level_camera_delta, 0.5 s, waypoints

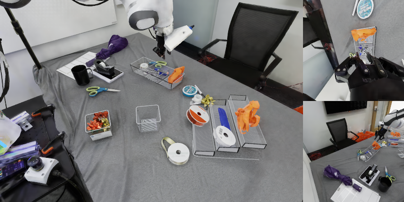R 54 435 837, 10 92 38, -77 32 -56, 38. Camera 615, -4 67 74, 100 5 0

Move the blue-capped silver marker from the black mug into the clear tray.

R491507491497501503501
